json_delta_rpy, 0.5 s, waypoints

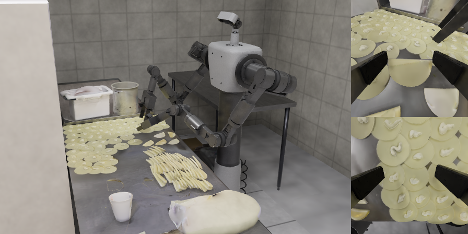R 406 -425 62, 29 1 -96, -1 -100 -1, 94. L 442 -267 70, 35 -76 -54, -88 -46 8, 84. Camera 942 1679 862, -32 -88 -34, -94 34 0

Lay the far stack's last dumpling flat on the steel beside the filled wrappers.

{"right": {"position": {"x": 0.0, "y": -0.1, "z": 0.0}}, "left": {"position": {"x": -6.0, "y": -3.2, "z": -11.9}, "rotation": {"roll": -0.1, "pitch": -0.1, "yaw": -0.2}, "grip": 0.87}}
